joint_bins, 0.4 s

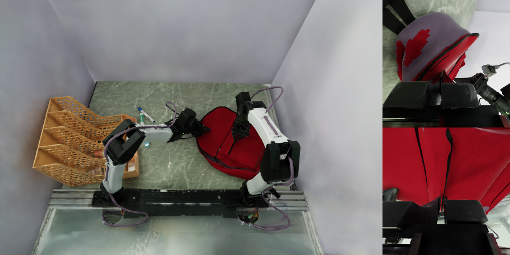R joints 7 89 71 -62 5 30, 272 -267 121, 17 -7 -98, -39 -92 0, 8. L joints -49 116 69 13 4 -86, 334 -131 91, 51 -67 -55, 33 -44 84, 0. Camera -185 -18 960, 52 -2 -85, 0 -100 3

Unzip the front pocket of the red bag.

117 151 150 130 126 118 0 128 128 128 128 128 128 0
